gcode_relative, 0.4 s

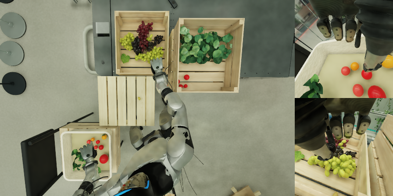R 341 -285 218, 19 14 -97, 91 -38 12, 18, tips -22 76 139, -22 111 143, -20 81 88, -31 82 80, -48 89 77. L 123 351 270, -13 18 -97, 99 -7 -15, 46, tips 4 64 143, 3 125 144, 11 84 89, 24 88 82, 39 94 78. Camera 252 -172 987, -8 6 -99, -56 -83 0

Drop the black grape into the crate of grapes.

T1 G91 G1 X0.6 Y0.0 Z-0.5 A0.2 B-0.2 C-0.1 S34.4
T1 M100 (thumb) 1.7 -5.8 2.0
T1 M100 (index) 1.6 6.1 1.9
T2 G91 G1 X0.0 Y0.0 Z0.0 A0.0 B0.0 C0.0 S49.2
